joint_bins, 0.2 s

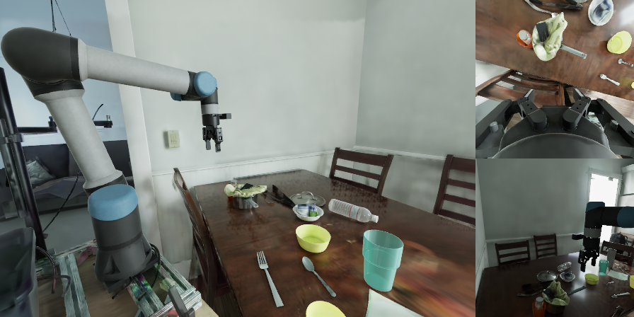R joints -194 -102 110 -98 -90 1, -32 420 341, 0 0 -100, 97 -26 0, 85. Camera 602 -158 475, -63 74 -21, 77 64 -4

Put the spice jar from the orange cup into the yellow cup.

136 153 117 113 128 88 255
